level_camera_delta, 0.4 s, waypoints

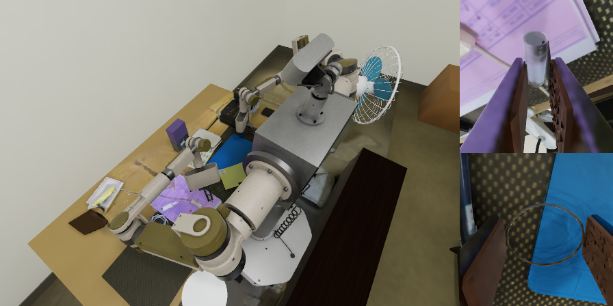R 81 906 804, 4 100 -2, -37 0 -93, 45. L -98 893 379, 21 88 -43, 94 -5 35, 12. Camera 951, 0 81 59, 100 0 0

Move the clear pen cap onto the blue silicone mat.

R582500593500519498489 L527501614500465500493
